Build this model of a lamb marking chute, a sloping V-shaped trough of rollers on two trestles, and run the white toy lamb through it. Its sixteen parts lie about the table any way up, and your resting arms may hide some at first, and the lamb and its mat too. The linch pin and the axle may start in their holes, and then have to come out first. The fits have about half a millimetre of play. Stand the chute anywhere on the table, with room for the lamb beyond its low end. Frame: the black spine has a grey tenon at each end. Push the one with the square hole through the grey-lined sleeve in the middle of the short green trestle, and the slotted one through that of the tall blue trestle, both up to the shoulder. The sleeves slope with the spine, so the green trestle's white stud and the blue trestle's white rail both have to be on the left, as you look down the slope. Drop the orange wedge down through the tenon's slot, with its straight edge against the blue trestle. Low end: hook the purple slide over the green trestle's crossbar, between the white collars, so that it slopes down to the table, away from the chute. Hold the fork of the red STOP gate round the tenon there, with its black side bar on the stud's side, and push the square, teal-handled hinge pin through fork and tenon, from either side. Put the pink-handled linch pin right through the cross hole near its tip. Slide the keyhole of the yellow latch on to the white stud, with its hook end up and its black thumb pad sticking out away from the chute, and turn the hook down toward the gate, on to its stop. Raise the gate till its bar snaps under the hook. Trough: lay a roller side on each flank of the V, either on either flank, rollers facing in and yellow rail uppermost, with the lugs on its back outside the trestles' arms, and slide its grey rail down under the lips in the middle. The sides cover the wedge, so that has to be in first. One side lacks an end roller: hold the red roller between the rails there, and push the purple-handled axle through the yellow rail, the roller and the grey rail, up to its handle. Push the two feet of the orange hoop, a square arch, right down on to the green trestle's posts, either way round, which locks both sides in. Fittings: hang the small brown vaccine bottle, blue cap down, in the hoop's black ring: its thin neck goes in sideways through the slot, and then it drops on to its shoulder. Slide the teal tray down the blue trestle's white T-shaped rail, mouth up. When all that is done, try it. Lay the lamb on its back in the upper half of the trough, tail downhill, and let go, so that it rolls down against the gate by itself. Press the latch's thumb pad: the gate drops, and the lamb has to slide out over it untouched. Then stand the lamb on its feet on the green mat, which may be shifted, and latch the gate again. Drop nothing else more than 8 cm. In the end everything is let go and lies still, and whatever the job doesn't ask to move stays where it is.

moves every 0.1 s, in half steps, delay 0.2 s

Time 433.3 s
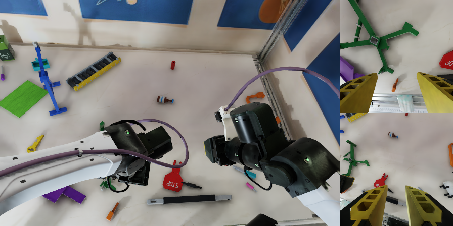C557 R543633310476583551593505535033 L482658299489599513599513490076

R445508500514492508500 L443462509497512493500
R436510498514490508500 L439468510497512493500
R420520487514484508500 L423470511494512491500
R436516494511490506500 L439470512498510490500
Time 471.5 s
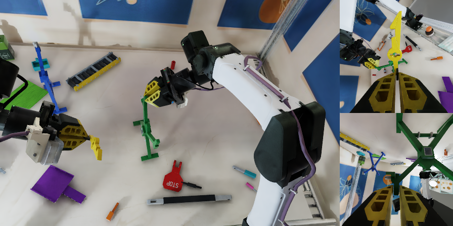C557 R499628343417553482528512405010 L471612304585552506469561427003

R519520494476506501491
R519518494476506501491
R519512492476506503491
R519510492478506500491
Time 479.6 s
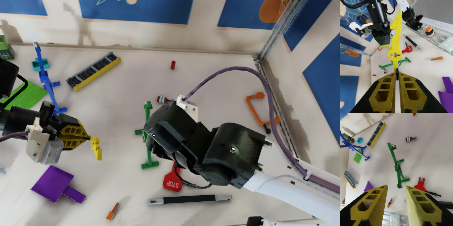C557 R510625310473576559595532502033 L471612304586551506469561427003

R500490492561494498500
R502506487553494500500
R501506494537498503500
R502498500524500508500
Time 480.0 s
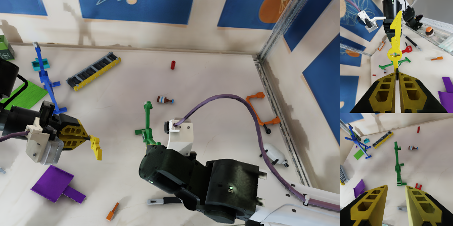C557 R511630304473563572596521518033 L471612304586551506469561427003

R500482508519504513500
R500480508517504513500
R498480509519504515500
R496482509521504516500
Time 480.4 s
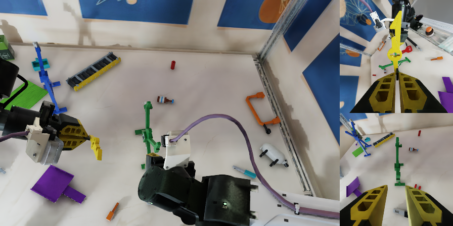C557 R510633303472560575596518521033 L471612304586551506469561427003

R492494512523502516500
R488500512525500515500
R488506521523500514500
R486506525521500512500
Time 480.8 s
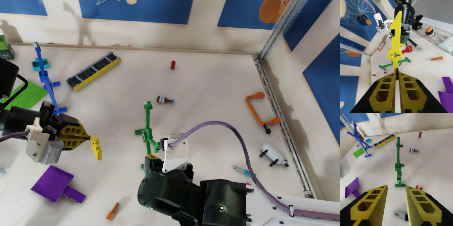C557 R510636304471556577596517523033 L471612304586551506469561427003

R488496523519502513500
R493500526514504510500
R497502529512506508500
R500506531511506506500
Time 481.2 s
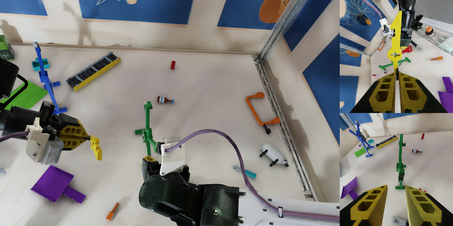C557 R508639305468553579595518527033 L471612304586551506469561427003

R499504525509504506500
R498502521507504507500
R498502521507504507500
R500504520507504507500
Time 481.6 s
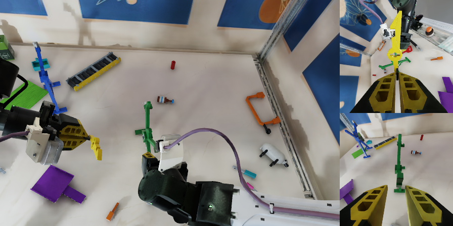C557 R508641308470552580596516525033 L471612304586551506469561427003

R500506520505502507500
R499504516505502507500
R498500513505502507500
R497498507505500507500
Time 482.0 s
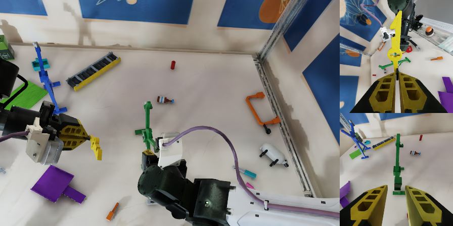C557 R508642310472552581596516523033 L471612304586551506469561427003

R499496506505502507500
R499494506505502507500
R501494506507502507500
R501494506505502507500
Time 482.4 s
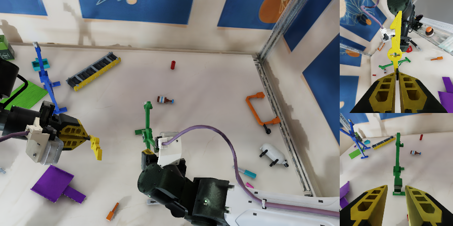C557 R508643311471552580596516524033 L471612304586551506469561427003

R501492506505502505500
R499488506505502505500
R499488504505502505500
R503492504
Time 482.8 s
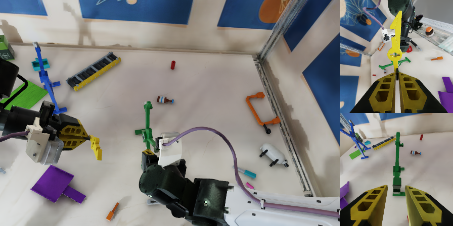C557 R507643311470551581595517524033 L471612304586551506469561427003

R504494501
R504496501
R504496499
R502496500
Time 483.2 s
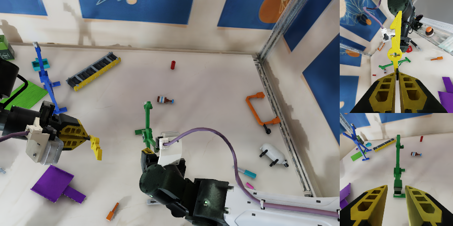C557 R507643311470549582595518524033 L471612304586551506469561427003

hold
hold
hold
hold
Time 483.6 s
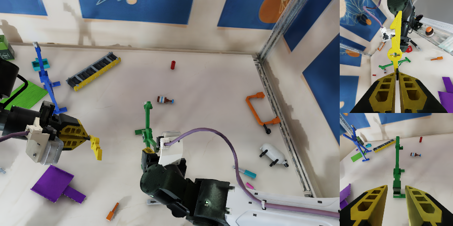C557 R508642312471548582596518523033 L471612304586551506469561427003

R492506514
R486510525
R482514532500496502500
R478518523498494500500
R472518516496492501500
R474520511496492501500
R477520508496492501500
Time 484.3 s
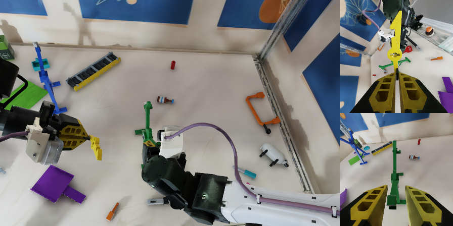C557 R508642317472547584596518522033 L471612304586551506469561427003

R480518510496492501500
R480520510496494499500
R481526510495494497500
R483528507495494497500
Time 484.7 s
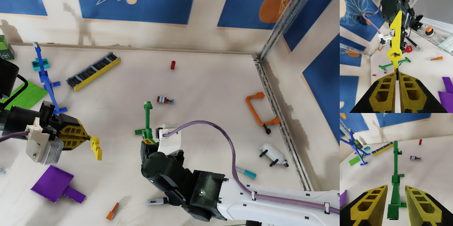C557 R507643319471546584596519522033 L471612304586551506469561427003

R483522509496494499500
R485520505494496499500
R486520501494494499500
R485518499494494499500
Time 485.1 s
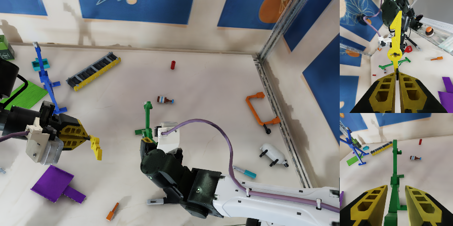C557 R507645320472547584596518522033 L471612304586551506469561427003

R485516499494494499500
R485516499496494499500
R485516499496494499500
R487512498496496499500
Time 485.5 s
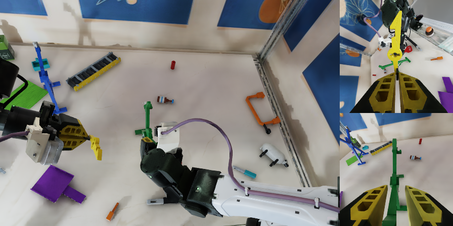C557 R506645320472547584596518522033 L471612304586551506469561427003

R492506500
R494500501
R496496501
R496494501
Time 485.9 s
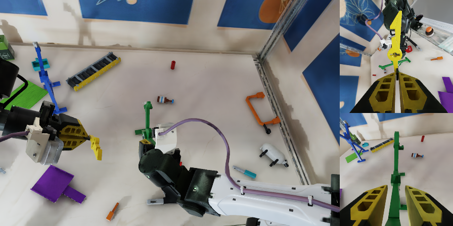C557 R505647320471549582596517524033 L471612304586551506469561427003

R496494503
R496494501
R496494503
R498494500
hold
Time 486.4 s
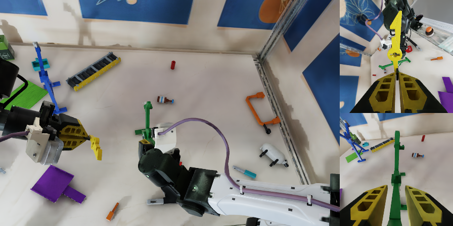C557 R505647320471549582596517524033 L471612304586551506469561427003

hold
hold
hold
R502500500500500500467
R502502502500500500467
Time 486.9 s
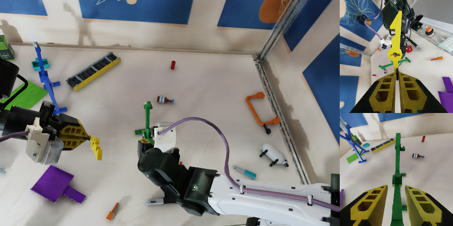C557 R505647320471549582596518524033 L471612304586551506469561427003

R502502500500500500487
R502500500500500500491
R502502500500500500491
R502500500500500500491
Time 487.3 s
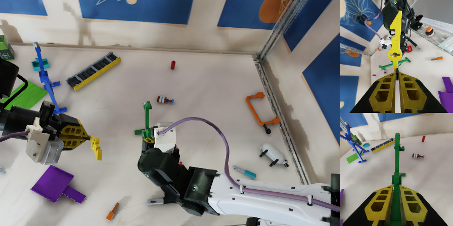C557 R505647320471549582596518524010 L471612304586551506469561427003

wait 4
R495484495502492500491 L505498495484494501497
R488468492502482500491 L510498488468488502497
R485452487507468507491 L515494485454484503497
R482438483513458516491 L521490482446482504497
R490436480520452521491 L523484481440482505497
R489438476523446524491 L524482479438482508497
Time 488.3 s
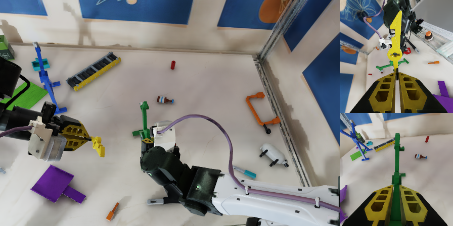C557 R504644319462549579593518533010 L473611303586551503474549417003

R488436472526442528491 L524484477436480508497
R486430470528440531491 L524484475434480509497
R483424467529436533491 L522484475436480508497
R483420463531434535491 L522484479436482508497
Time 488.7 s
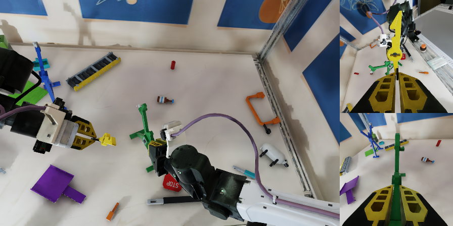C557 R508642316443543570582521553010 L477608300585552495480524405003

R486416458533434536491 L522484479442484507497
R487416454536432538491 L522482479446486506497
R491414451538430538491 L521482480458490504497
R494412450540430537491 L519482484470494502497
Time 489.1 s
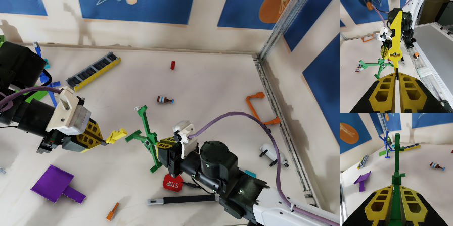C557 R511639314425533557565526572010 L480607299584552488487498401003

R498408445544428536491 L514486487480496500497
R501408441546426536491 L510488490486498501497
R505416442547428534491 L507488493490500500497
R507430444544432528491 L507488493494502499497
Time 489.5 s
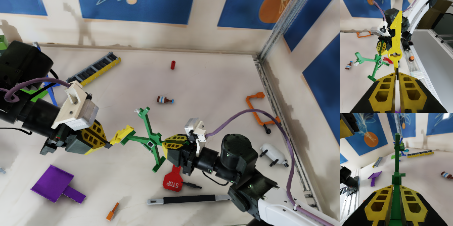C557 R514633312410517539543527586010 L482607298584552486491488401003

R506444446539442523491 L507488493
R503456455532456518491 L506488491
R501468465525470514491 L505490493
R504478477516480509491 L503494495
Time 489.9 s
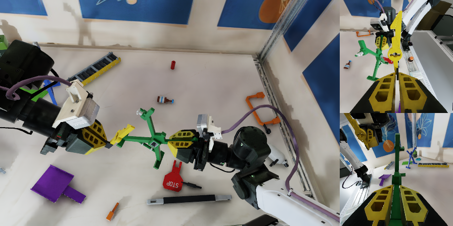C557 R516628310402504519520520596010 L482606298584552485490487401003

R508486486509486506491
R509494492505488505491
R507496495505490505491
R502492491505492505491
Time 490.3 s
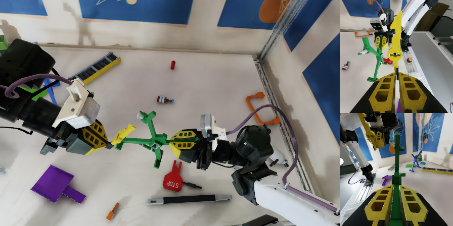C557 R517627310401501514514517597010 L483605297584551483490485402003

R502486487507492505491
R501486485509492504491
R502488487507492503491
R502488487507494503491
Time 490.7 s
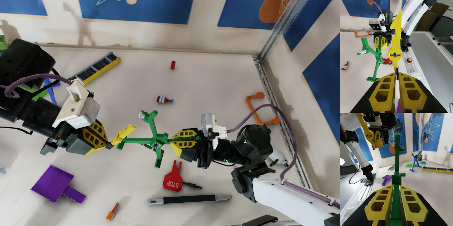C557 R517627310401501513513518598010 L483605297584551483490485402003

R500488490507494503491
R500490490507496503491
R500492492505496503491
R501496496
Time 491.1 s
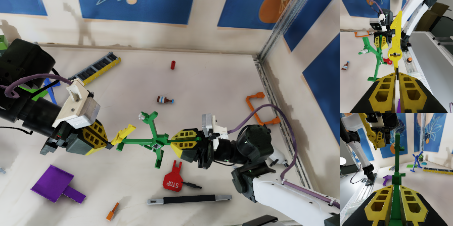C557 R517626310401500511511516598010 L483605297584551483490485402003

hold
R500504500
R500506500
R500506502
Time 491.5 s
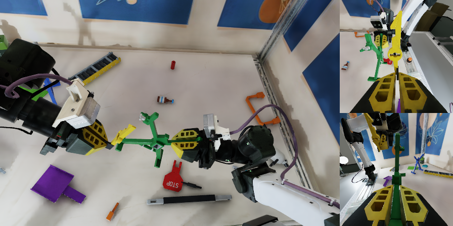C557 R517625309401498510510514599010 L483605297584551483490485402003

R500506502
R500504502
R498504502
R498504502
R500504502
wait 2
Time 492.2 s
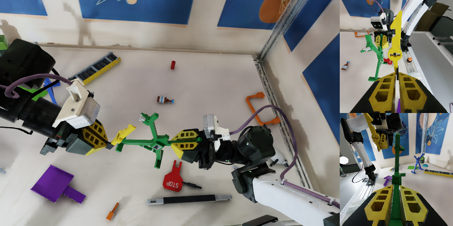C557 R517626309401498510510515598010 L483605297584551483490485402003

hold
L503506526502498500497
L508510551504498499497
L507510548
L508512551
L507510548506498501497
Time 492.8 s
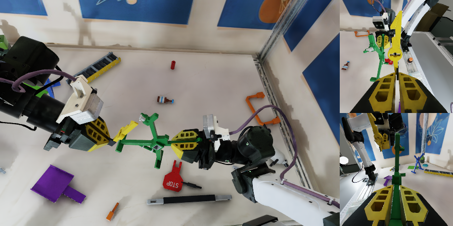C557 R517626309401498510510515598010 L484607301584552482490483402003

L508508551508498500497
L504510540506498501497
L503510534506498501497
L502508532506498501497
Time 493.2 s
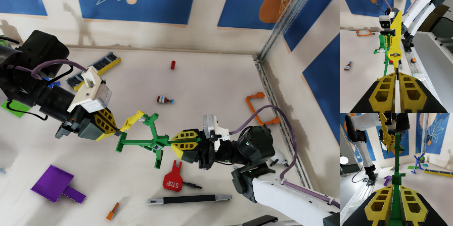C557 R517626309401498510510515598010 L486608307584552482490483402003

L504508532506498501497
L504510530
L503508524
L504510520
